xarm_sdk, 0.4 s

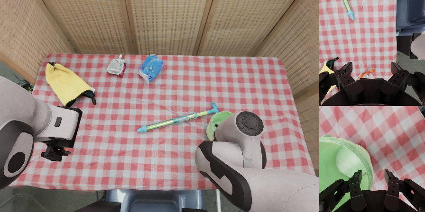R 396 -266 92, 4 -4 -100, -83 55 -5, 50. L 331 248 311, -1 0 -100, -100 2 1, 85. Camera 243 -29 861, 36 2 -93, 7 -100 1
right.set_servo_cartesian([396.1, -266.4, 92.1, -176.9, -0.4, -123.7])
right.set_gripper_position(497)
left.set_servo_cartesian([330.9, 248.0, 311.0, 179.2, 0.2, -91.4])
left.set_gripper_position(849)

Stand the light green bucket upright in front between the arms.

right.set_gripper_position(85)
